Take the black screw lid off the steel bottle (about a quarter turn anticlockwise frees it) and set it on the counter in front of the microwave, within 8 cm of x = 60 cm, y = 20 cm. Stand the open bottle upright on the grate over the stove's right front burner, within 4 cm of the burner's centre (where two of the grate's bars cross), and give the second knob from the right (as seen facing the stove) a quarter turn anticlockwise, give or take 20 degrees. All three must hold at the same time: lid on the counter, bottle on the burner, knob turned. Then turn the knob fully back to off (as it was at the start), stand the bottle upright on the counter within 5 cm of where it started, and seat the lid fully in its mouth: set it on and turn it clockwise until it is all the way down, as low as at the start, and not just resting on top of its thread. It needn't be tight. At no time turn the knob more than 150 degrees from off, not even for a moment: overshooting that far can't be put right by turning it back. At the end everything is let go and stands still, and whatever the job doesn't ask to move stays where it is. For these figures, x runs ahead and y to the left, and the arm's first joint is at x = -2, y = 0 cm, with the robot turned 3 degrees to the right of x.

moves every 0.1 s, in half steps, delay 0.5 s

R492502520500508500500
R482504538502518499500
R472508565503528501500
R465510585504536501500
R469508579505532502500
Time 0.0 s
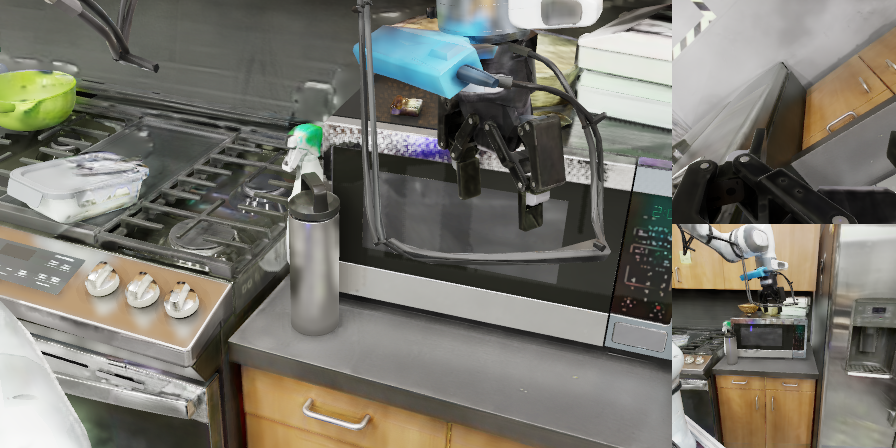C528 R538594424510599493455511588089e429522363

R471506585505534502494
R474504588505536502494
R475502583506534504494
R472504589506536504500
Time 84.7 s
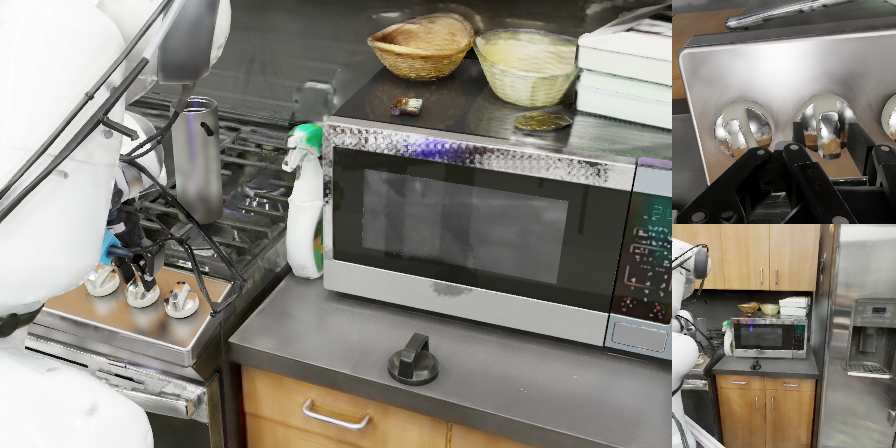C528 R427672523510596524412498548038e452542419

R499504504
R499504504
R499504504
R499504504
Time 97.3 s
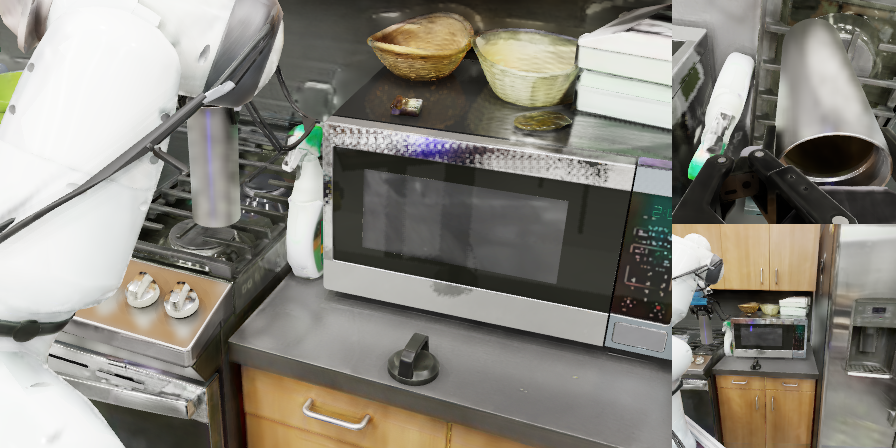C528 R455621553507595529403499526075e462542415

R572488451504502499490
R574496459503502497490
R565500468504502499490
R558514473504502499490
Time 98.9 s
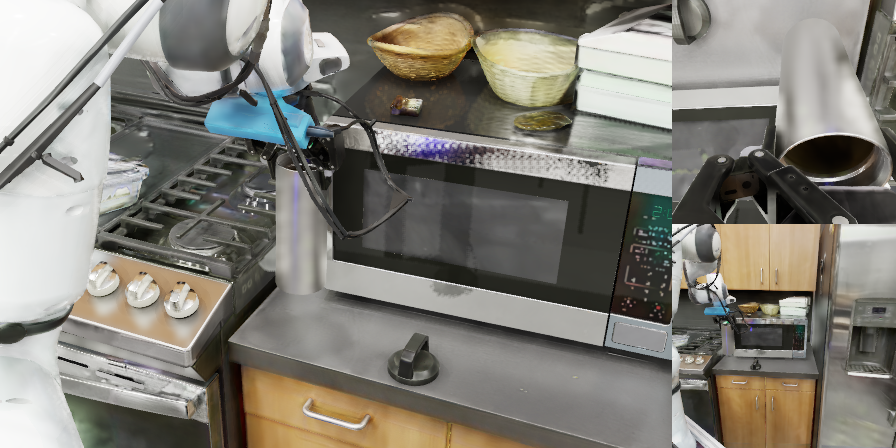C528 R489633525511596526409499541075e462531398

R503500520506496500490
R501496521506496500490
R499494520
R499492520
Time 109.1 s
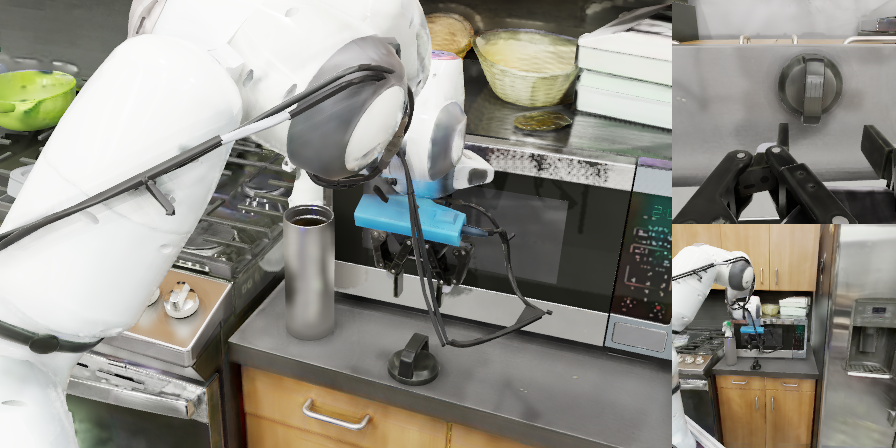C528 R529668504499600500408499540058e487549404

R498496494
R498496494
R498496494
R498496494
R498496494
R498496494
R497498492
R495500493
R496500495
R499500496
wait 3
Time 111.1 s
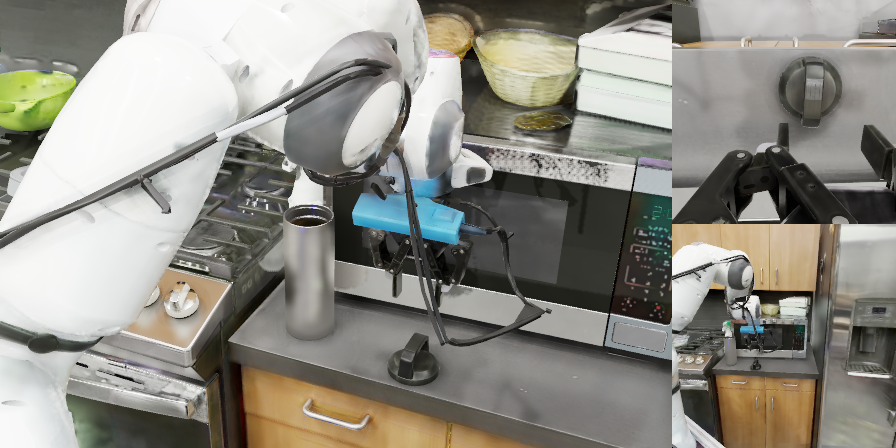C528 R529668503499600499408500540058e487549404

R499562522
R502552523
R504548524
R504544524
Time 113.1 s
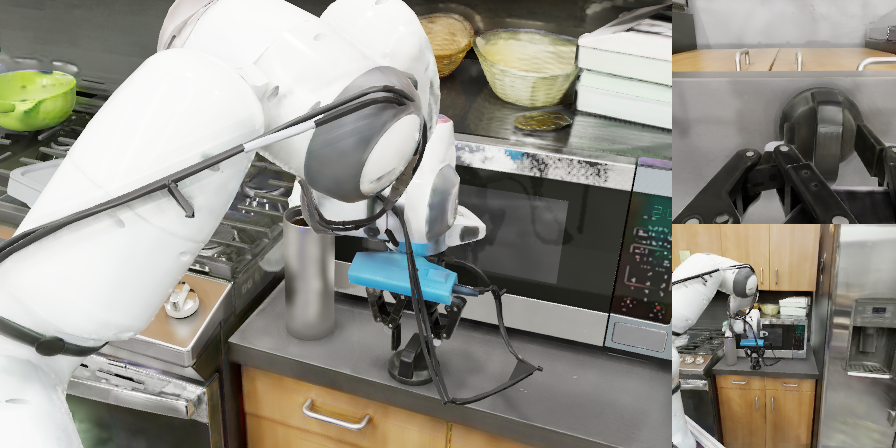C528 R528687499499600499409500541049e491556407

R499494496
R496494495500500500491
R498494494500500500491
R498494494500500500491
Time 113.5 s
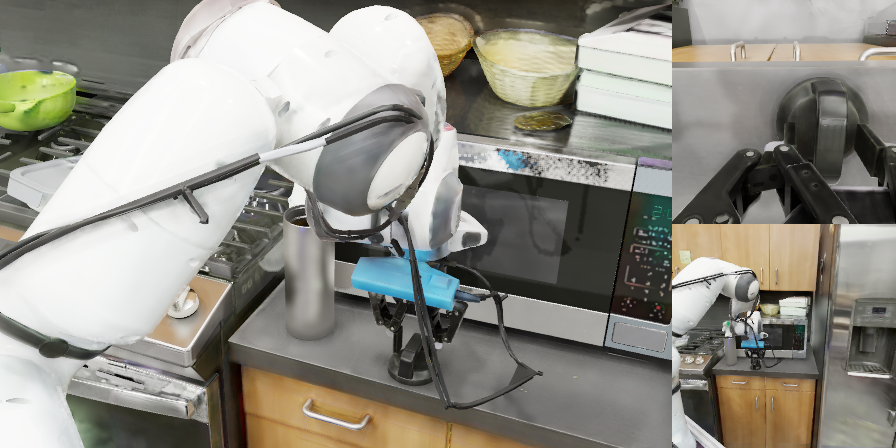C528 R528690501499600500409499541049e493559409

R498494494
R498494494
R498494494
R498494494
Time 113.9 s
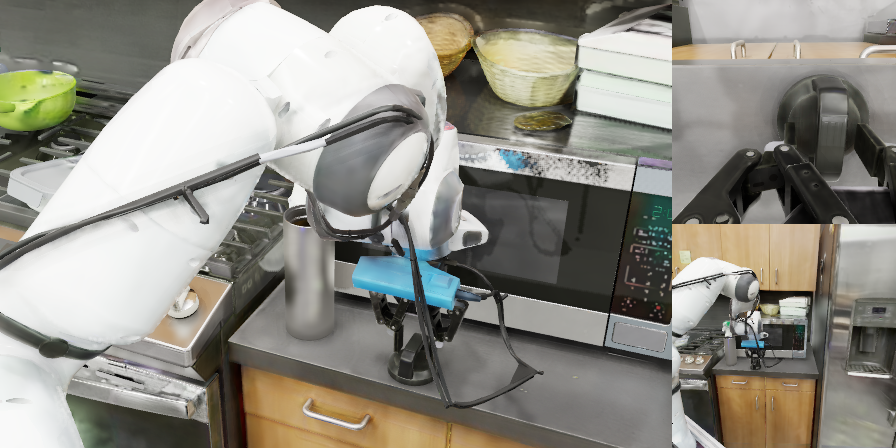C528 R529689502499600500409499541045e493559409

R498494494
R496496495
R495498493
R495500493500500500460
R496500495500500500460
R499500496500500500461
R499500498500500500476
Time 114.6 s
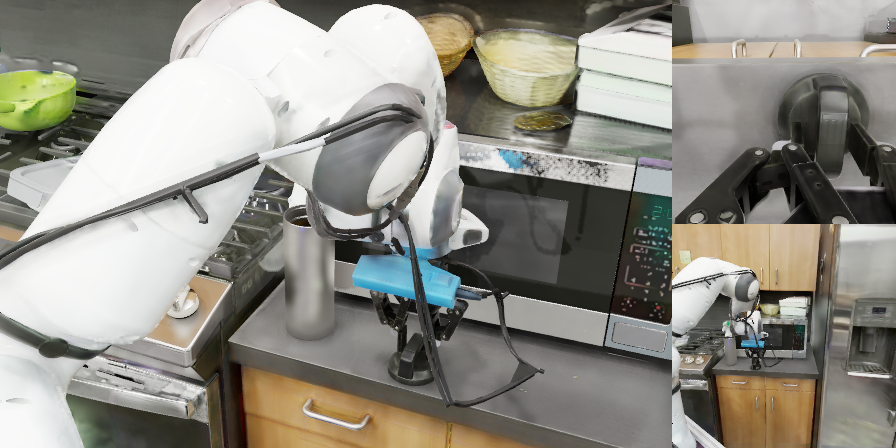C528 R529689502499600500409499541040e492558409

R500502500501502502481
R501500502501502502481
R501500502501500502481
hold
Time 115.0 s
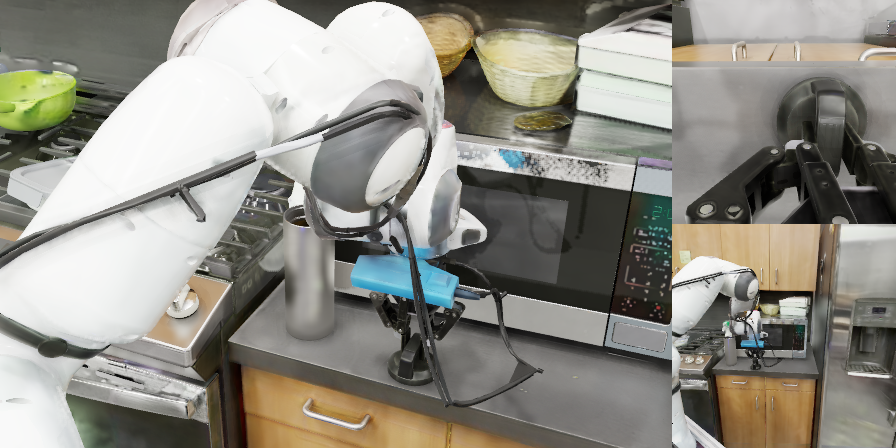C528 R528689501499600500409499541021e492558408

R497500503
R498500505
R497500503
R497500503
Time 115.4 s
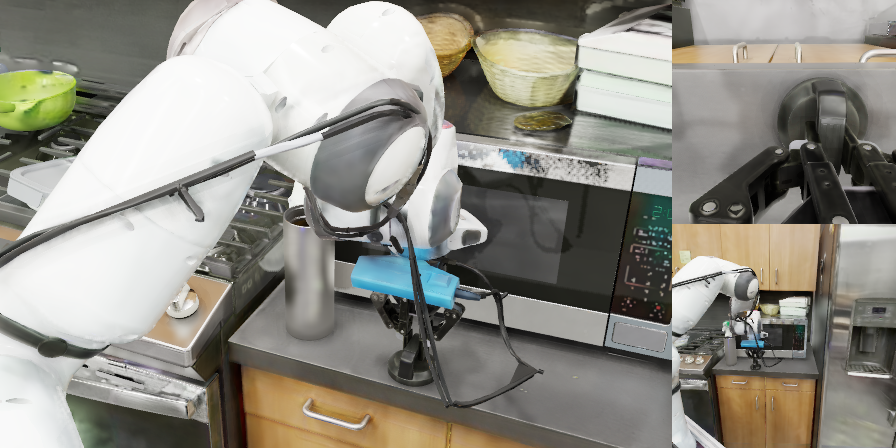C528 R529689501499600499409499541019e492558408

hold
hold
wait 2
R501486502
R501472502
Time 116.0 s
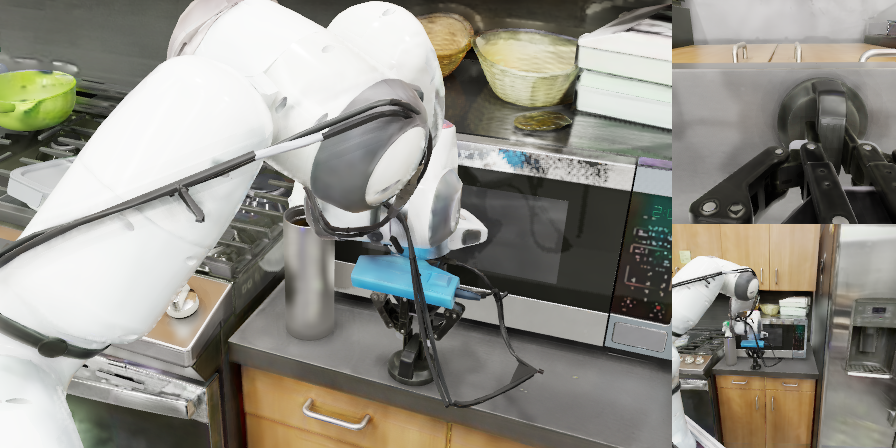C528 R529689501499600500409499541019e492557408

R500442500
R503416497
R504384492
R505362490
R502350489496496495490
R502346487496494495490
R502346487497492497490
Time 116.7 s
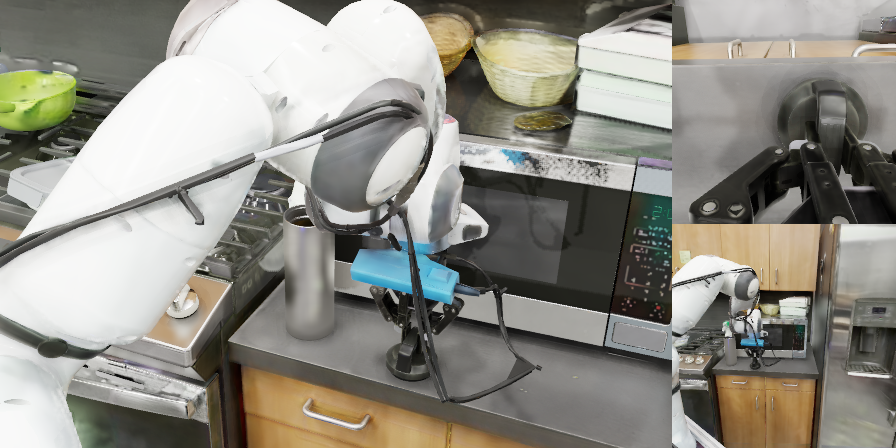C528 R528685502497600501409497541019e492556407

R502348487497490497490
R505348490497490497490
R508348493497492499490
R500354500497492499490
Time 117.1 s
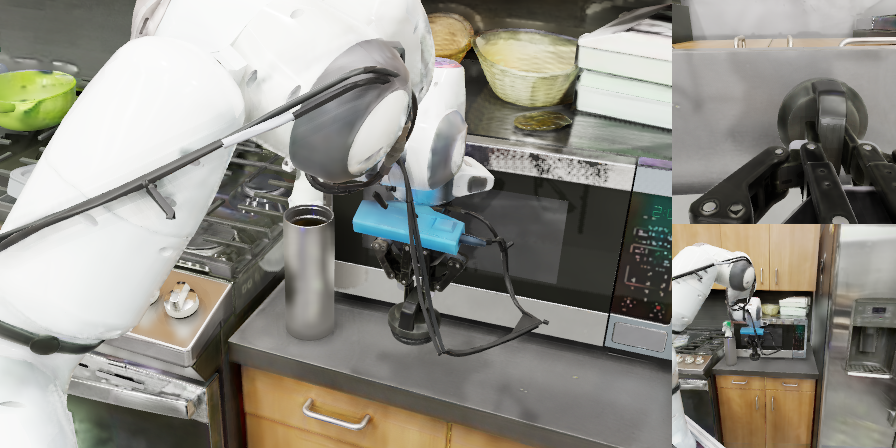C528 R528669503497600502409497541019e488549403

R494360506497492499490
R476384521499494498490
R463406532500494500490
R448440544
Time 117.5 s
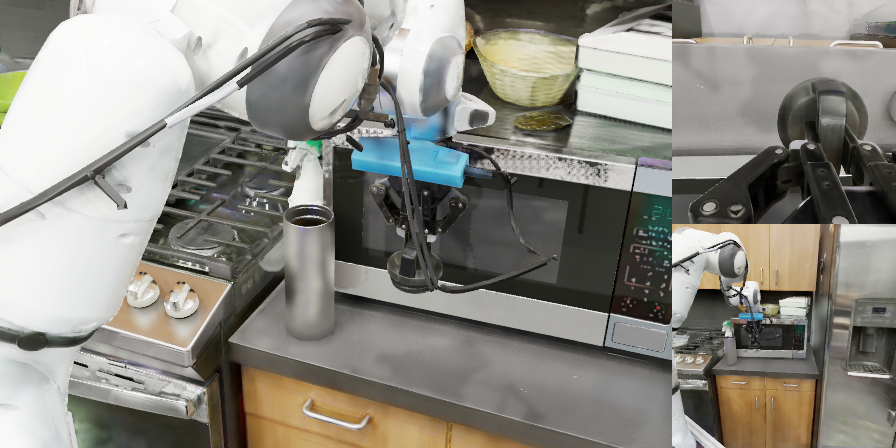C528 R527644502498600501407498537019e479540398

R438464552498494501490
R440480551
R437488556e488512536
R439492560499500498490e491516539
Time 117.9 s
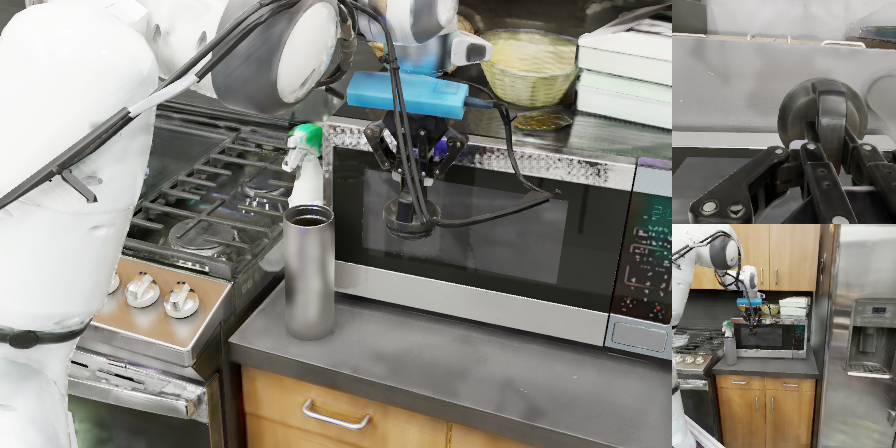C528 R525626503499600500406499534019e474536396

R438496565
R439496566500500500490
R447498566
R460502559
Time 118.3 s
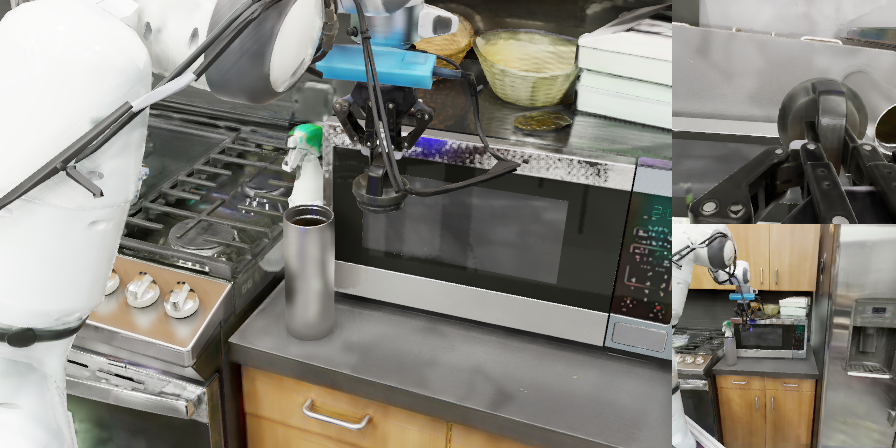C528 R516621509498600500404498529019e471535397

R473504554497502499490
R483504547
R492502543
R498502537498504494490
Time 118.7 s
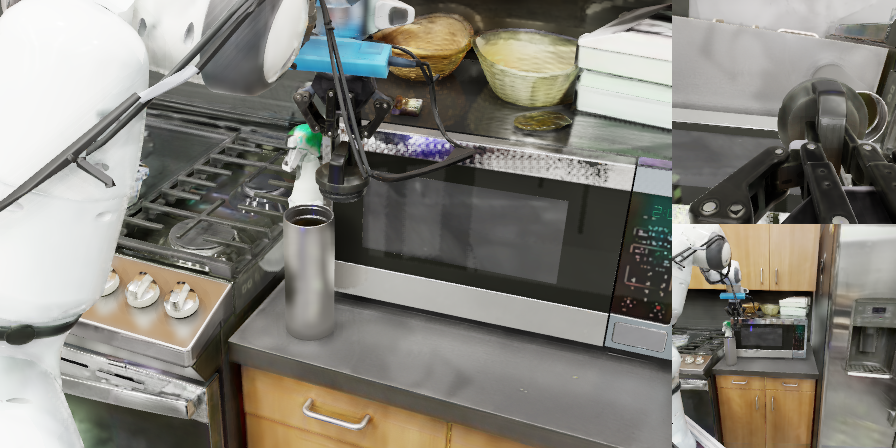C528 R503620516499600500404499527019e468535401

R503502533498504494490
R506502530498504494490
R506502530498504494490
R506502530498504494490
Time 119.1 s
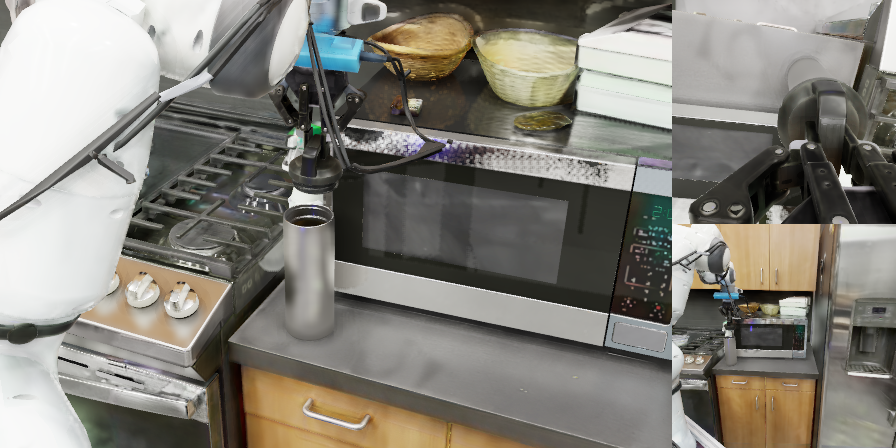C528 R493620523497600501403497525019e468537405

R506502528498504494490
R509502524498506494490
R514502522498506494490
R518502519498506494490
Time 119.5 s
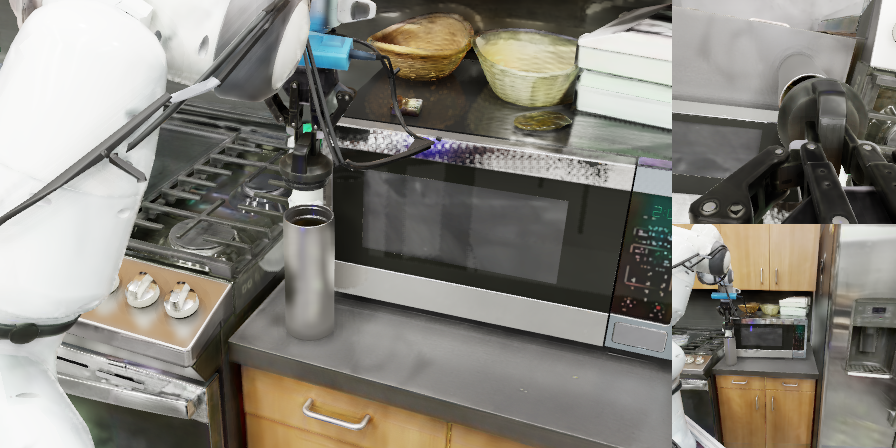C528 R490620525496600501403496524019e468538407

R521502518496506495490
R521502516495506493490
R521502518497504492490
R516500520499504496490
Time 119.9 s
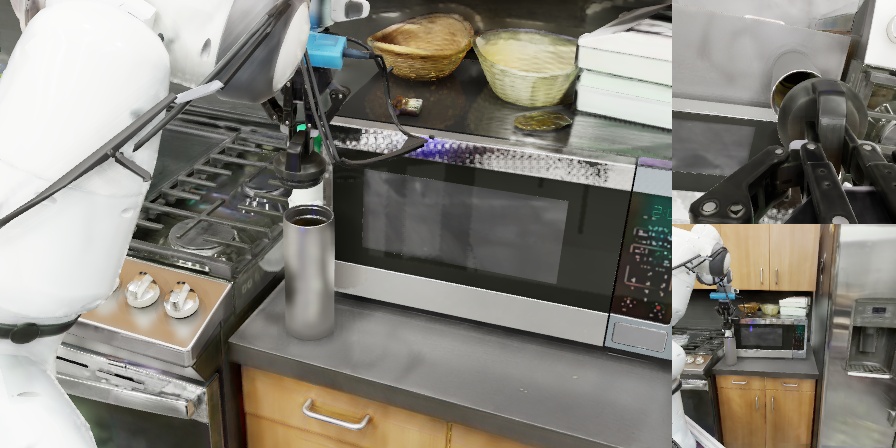C528 R488620527496600501403496524019e468539408

R510498516
R507496508
R505494502
R502494499
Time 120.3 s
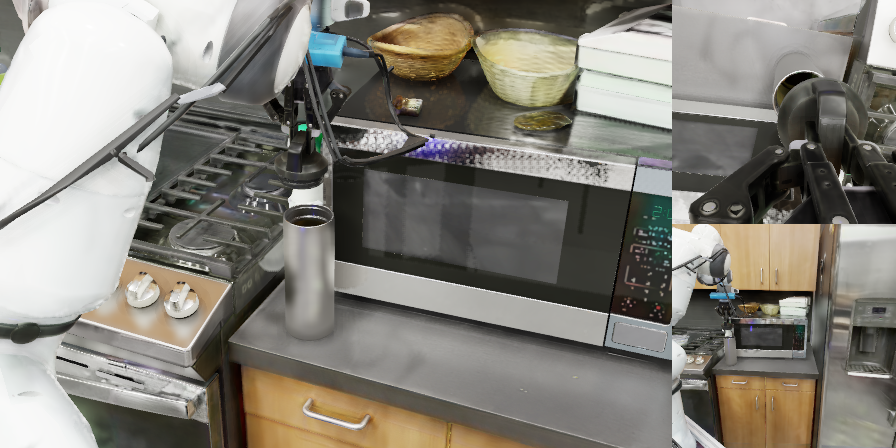C528 R489620527497600500403497525019e468540409

R499496496
R499498496
R498498494
R498498494
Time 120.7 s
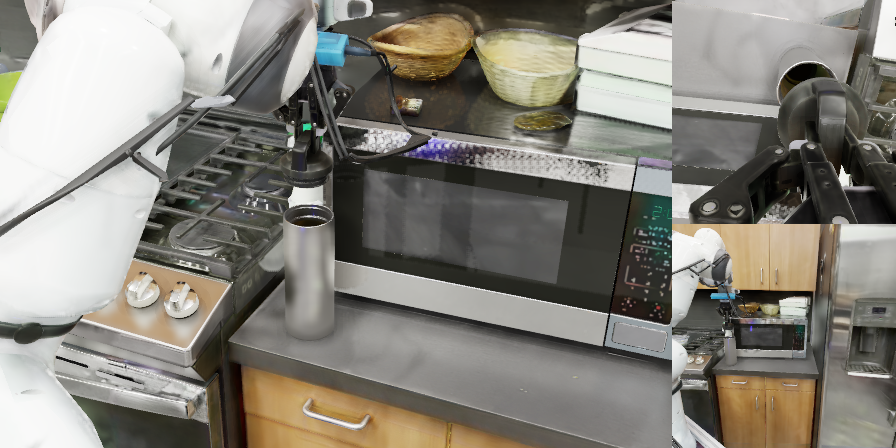C528 R490621529498600499403498526019e469542411

R498498494
R498498494
R498498494
R498498494
R498498494
R498498494
R498498494
R498498494
R499500496
R499500496
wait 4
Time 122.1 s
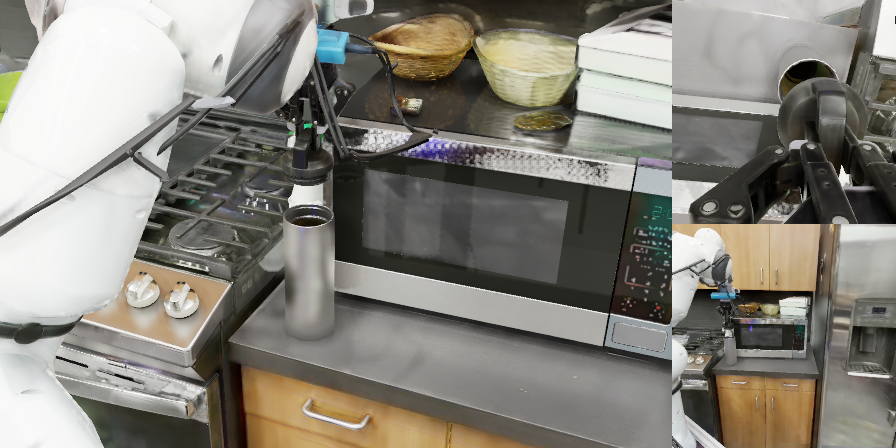C528 R490620529498600499403498526019e469542411

hold
R504516499
R503532497
R505546496
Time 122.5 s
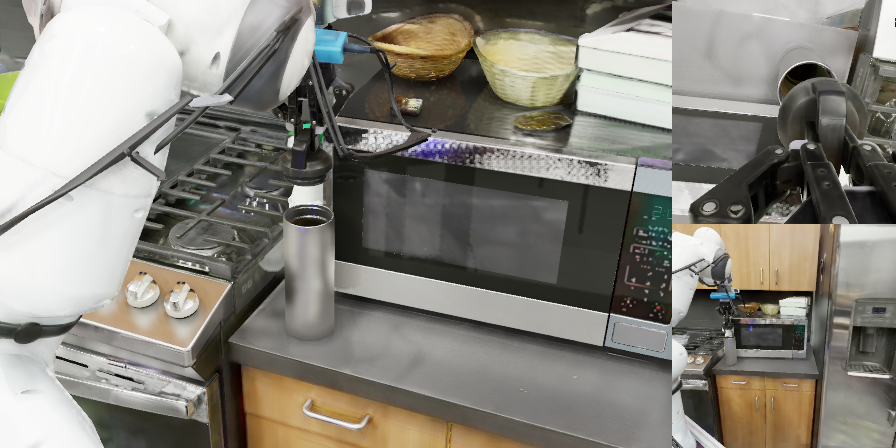C528 R490620529499600499403499526019e469542411

R503554497
R504554501
R505548502
R506544506
R505542509
R504532511
R505530513
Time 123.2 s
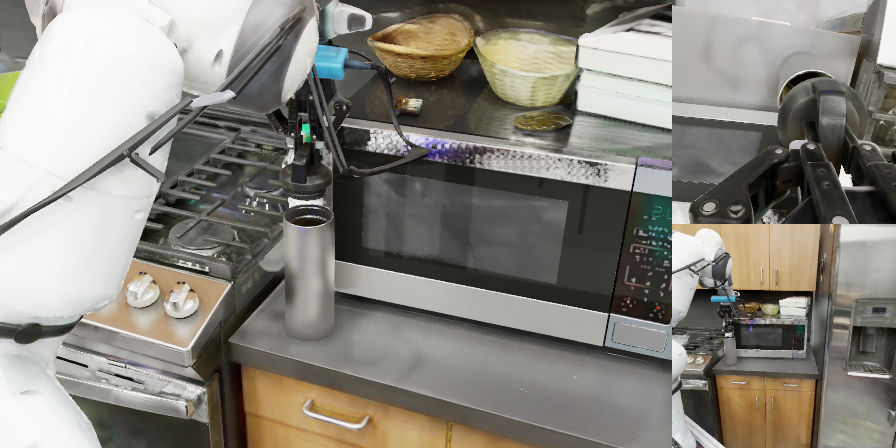C528 R490626527498600498403499526019e470542410

R505528515
R506530517
R505528515
R503534514
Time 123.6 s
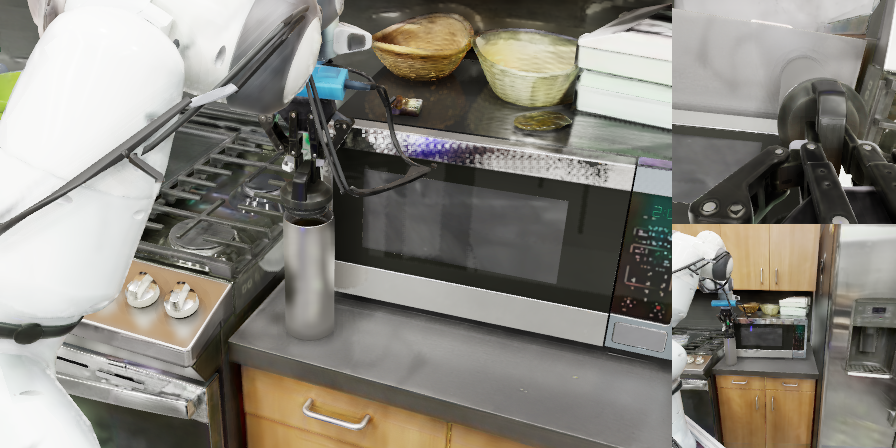C528 R490632526498600498403499526019e470542410

R502538512
R501542510
R501538510
R502534512
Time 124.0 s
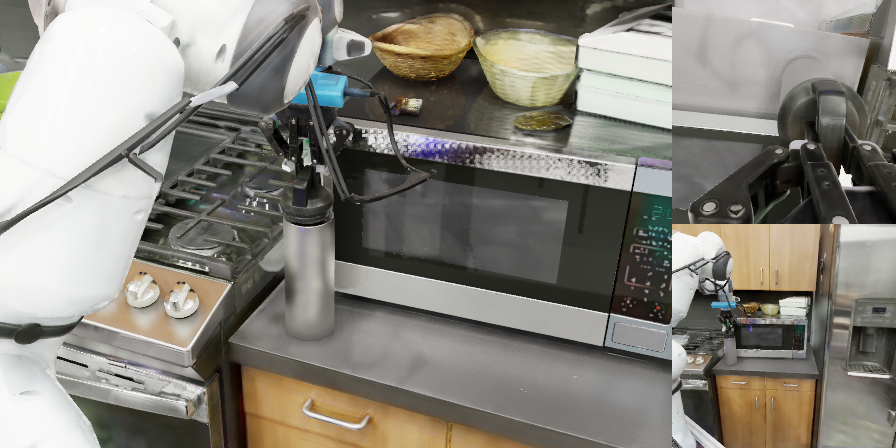C528 R490633526499600499403499526019e470542410

R502524516
R502518518
R503516520
R502516518
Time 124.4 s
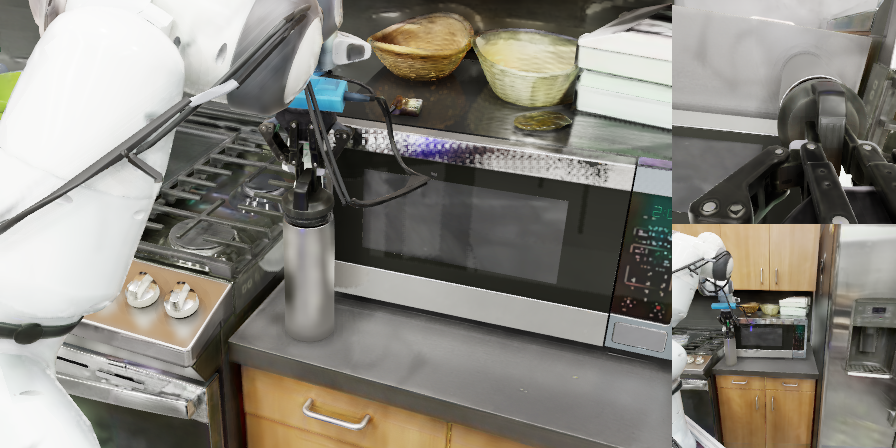C528 R490635526499600499403500526019e470542410

R502514518
R502510516
R501506515
R500506513
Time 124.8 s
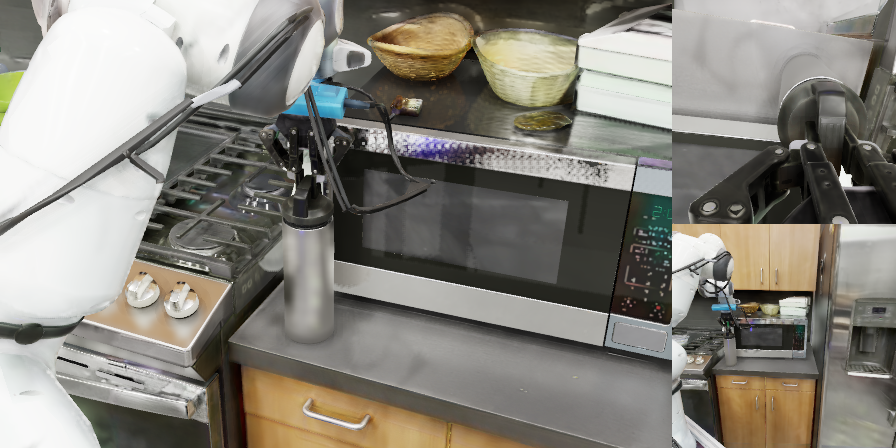C528 R490637526499600498403499526019e471542410

R498506511
R499506509
R498506505
R497506503
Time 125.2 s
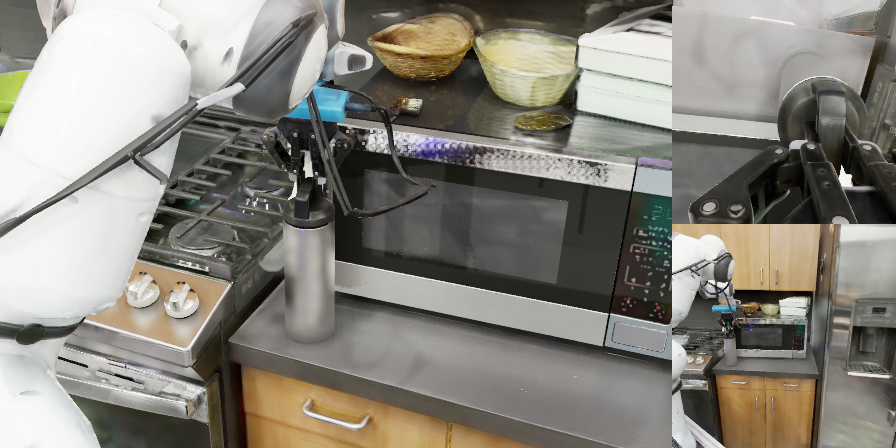C528 R491638526499600499403499526019e471543411

R496506499
R497506499
R497506497
R497506497
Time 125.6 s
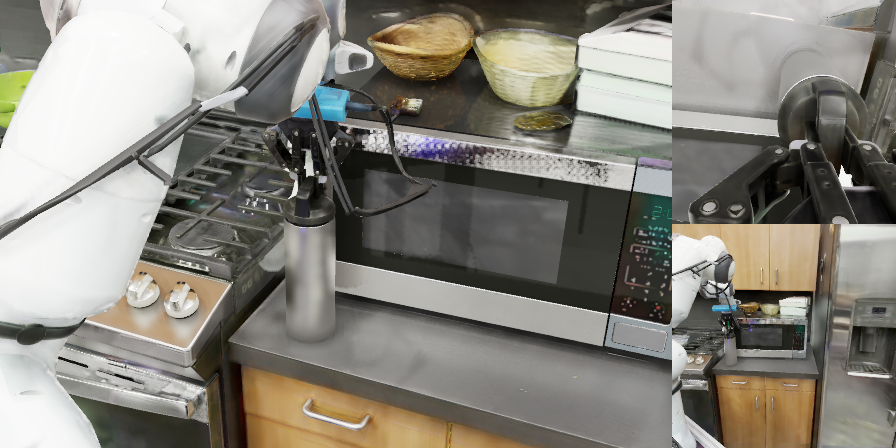C528 R491638528499600500403499526019e472543411

R497506497500522500490
R497506497500546500490
R497506497500580500490
R500502494498602501490
R500506489499618503490
R501506485499624503490
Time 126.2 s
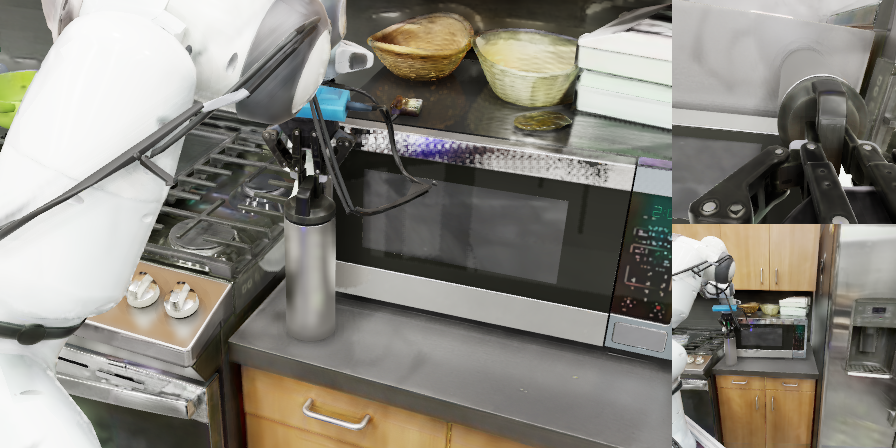C528 R491638528499600500404499527019e472544412

R499502479499626504490
R498498475498626505490
R496496472498628505490
R494494472498628505490
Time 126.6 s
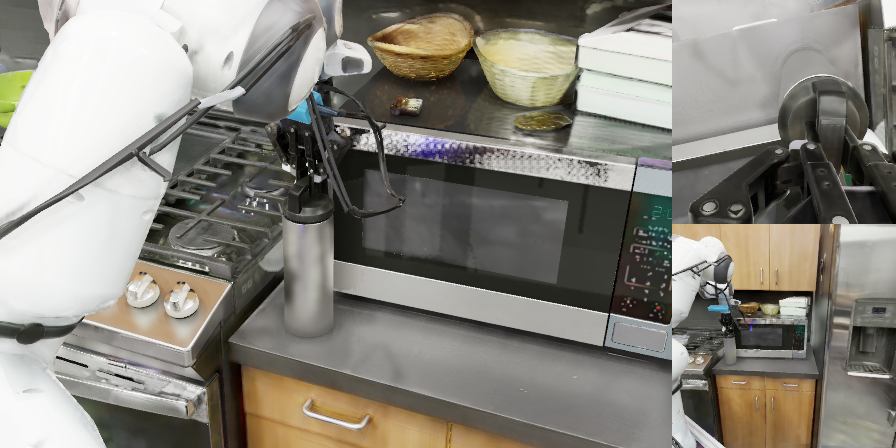C528 R491638530500600501422499563019e471544413

R494494472498612505490
R493500469498598505490
R494496470498562505490
R489496470498534505490
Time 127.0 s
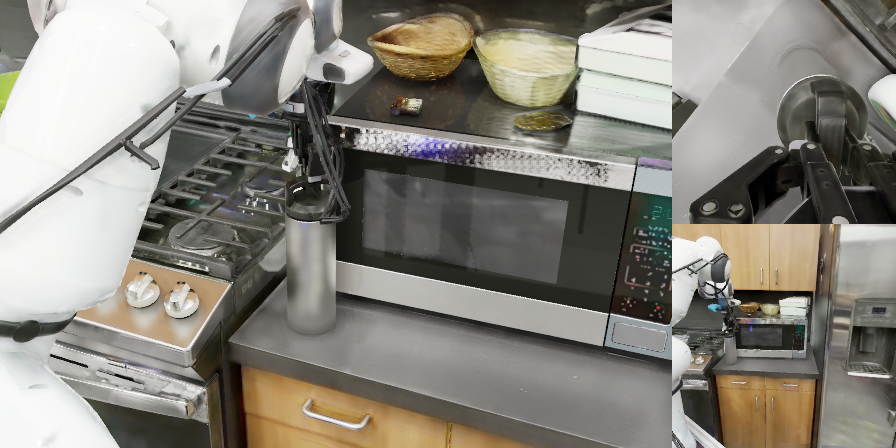C528 R491638530501600502469498595019e469544414

R487494471498516505490
R489492470498510505490
R500500500500500500490
hold
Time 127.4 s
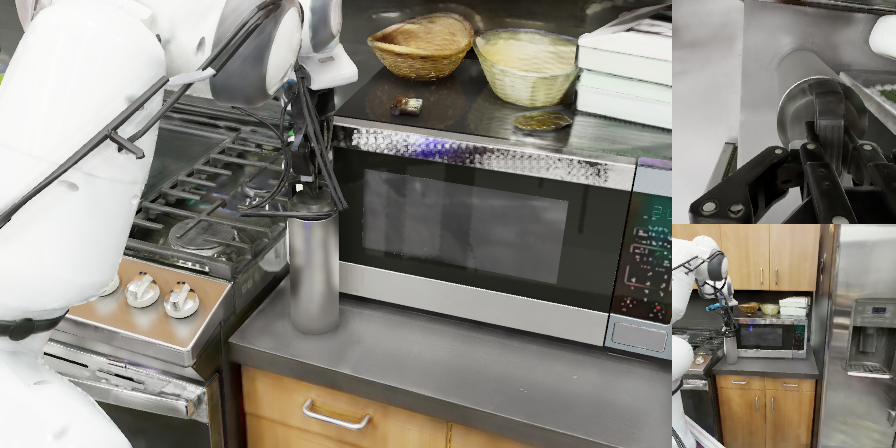C528 R492638530502600502534497594019e466544415

R500498500
hold
hold
R501498496
